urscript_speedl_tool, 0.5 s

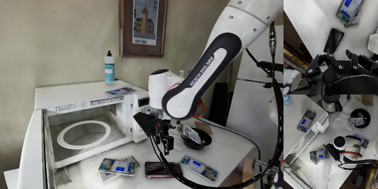R 106 406 519, 12 99 6, -38 -1 92, 71. Camera 524, 1 29 96, 100 -4 0

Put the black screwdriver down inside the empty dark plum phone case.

speedl(in_tool([-0.001, 0.000, -0.001, 0.00, 0.00, 0.01]), a=5)
rq_move(52)
